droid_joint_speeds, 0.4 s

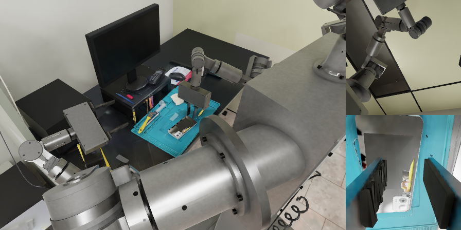R joints 145 -80 -126 -65 39 111 125, 439 -133 79, -8 12 -99, -98 -20 5, 30. L joints 51 92 -119 -102 -71 116 -108, 443 254 332, 0 -100 -9, 91 -4 42, 96. Camera -153 475 958, 53 -44 -72, -63 -78 1

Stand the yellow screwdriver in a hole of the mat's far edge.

[-0.27, 0.68, 0.19, 0.09, 0.84, -0.46, -0.86, 0.69, 0.00, 0.00, 0.00, 0.00, 0.00, 0.00, 0.00, 0.00]
